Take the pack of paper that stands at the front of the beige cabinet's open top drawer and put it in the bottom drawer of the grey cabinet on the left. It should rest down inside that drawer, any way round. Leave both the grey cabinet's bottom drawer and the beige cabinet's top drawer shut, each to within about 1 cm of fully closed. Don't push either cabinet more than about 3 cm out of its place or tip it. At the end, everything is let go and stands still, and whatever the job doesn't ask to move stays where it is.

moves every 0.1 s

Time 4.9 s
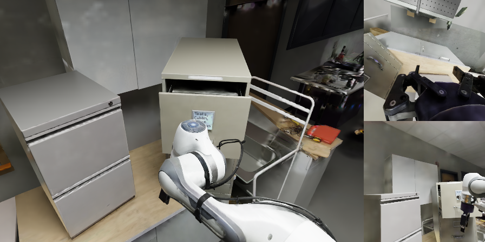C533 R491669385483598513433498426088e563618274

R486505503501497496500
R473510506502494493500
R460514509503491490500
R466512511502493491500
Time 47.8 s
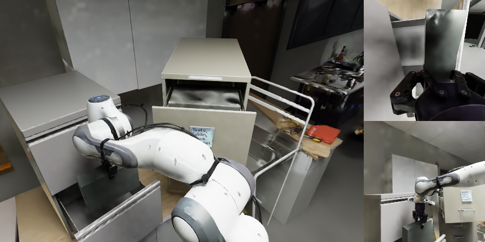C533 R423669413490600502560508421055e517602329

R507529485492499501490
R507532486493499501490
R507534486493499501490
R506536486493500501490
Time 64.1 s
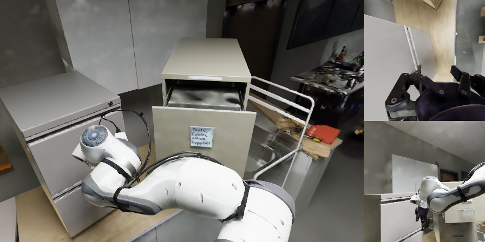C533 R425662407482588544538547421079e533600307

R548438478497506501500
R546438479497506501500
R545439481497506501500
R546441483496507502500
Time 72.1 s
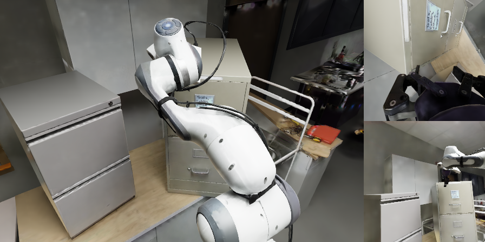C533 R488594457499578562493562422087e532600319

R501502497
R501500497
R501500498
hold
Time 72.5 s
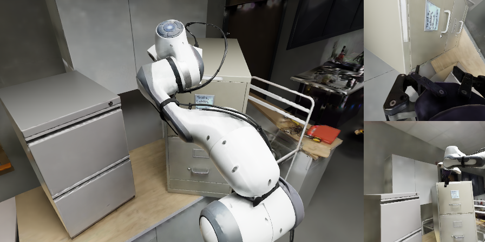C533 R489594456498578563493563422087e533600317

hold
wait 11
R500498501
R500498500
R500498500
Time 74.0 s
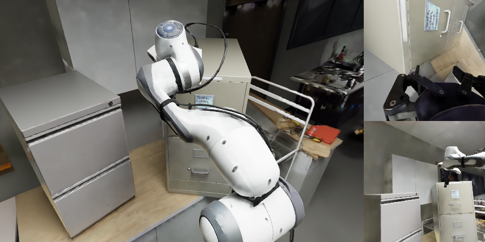C533 R489595456498578563493562422087e533600317

hold
hold
hold
hold
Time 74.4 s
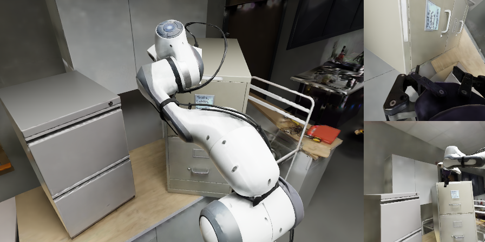C533 R489594456498578563493563422087e533600317

hold
hold
hold
hold
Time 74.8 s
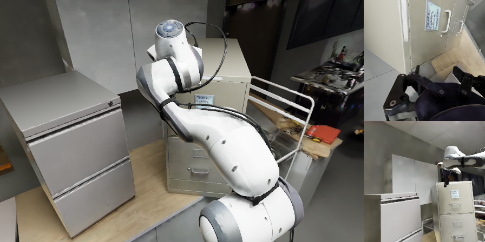C533 R488594456498578563493563422087e533600317

hold
hold
hold
hold
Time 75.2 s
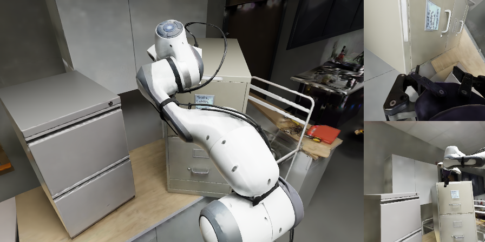C533 R488594456498578563493563422087e533600317

done
